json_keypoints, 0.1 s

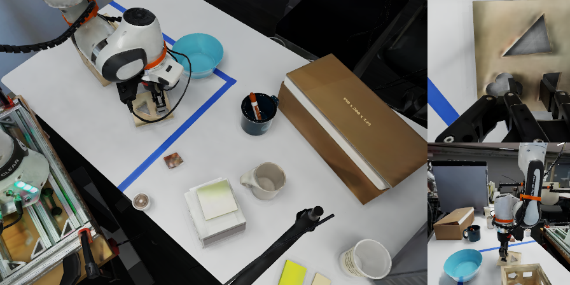R 424 2 20, -2 1 -100, 33 95 0, 32. Camera 219 -544 842, 28 36 -89, 79 -61 0
{"arm": {"points": [427.1, 1.2, 140.0, 415.7, -22.7, 20.1, 432.7, 26.6, 20.0]}}

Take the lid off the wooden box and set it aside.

{"arm": {"points": [428.8, -2.9, 135.0, 418.8, -34.1, 15.0, 439.0, 27.9, 15.0]}}
